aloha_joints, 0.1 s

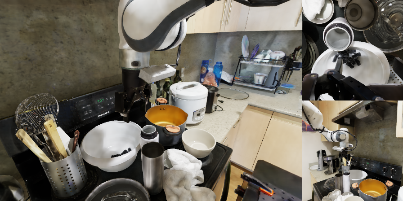R joints 12 2 5 -117 4 121 4, 541 170 284, 2 2 -100, -15 99 2, 79. Camera 205 443 542, 62 -66 -42, -73 -68 -2
[0.201, 0.035, 0.085, -2.034, 0.074, 2.105, 0.063, 1.00]

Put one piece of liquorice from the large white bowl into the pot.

[0.198, 0.090, 0.081, -1.951, 0.051, 2.054, 0.078, 1.00]
